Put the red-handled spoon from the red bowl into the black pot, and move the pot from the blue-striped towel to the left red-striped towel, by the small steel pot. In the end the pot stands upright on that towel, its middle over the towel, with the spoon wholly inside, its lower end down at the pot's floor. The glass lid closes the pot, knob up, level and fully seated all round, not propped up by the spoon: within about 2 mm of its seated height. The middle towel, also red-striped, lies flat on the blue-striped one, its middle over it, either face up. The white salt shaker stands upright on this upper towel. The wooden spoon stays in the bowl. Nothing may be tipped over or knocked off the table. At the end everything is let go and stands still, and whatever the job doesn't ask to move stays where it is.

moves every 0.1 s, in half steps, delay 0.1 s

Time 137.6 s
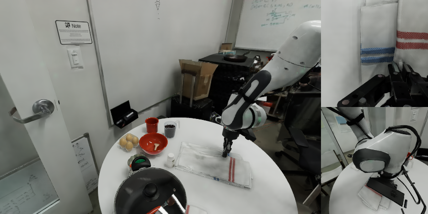C528 R587657404495599488468487406010e622500351

R509494530496492497491
R509494528496494497491
R511498528498494498491
R513500529498494498491
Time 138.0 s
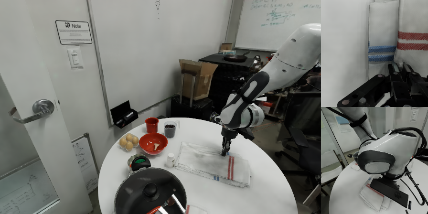C528 R587658406495599488468487406010e622503351

R513502527498494498491
R514502523499494496491
R515500519499492496491
R513500517499492496491
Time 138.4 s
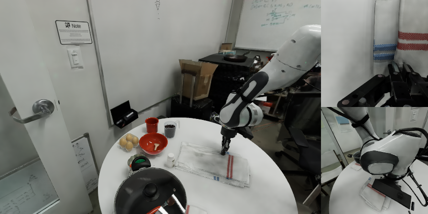C528 R587658408495599487468486406010e623504352

R514500515499494496491
R514500513499494496491
R514500513499494496491
R514500511
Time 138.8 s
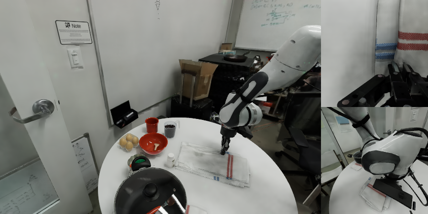C528 R587658409495599487470486406010e623504352

R513500506
R510500502
R508500499
R507500497
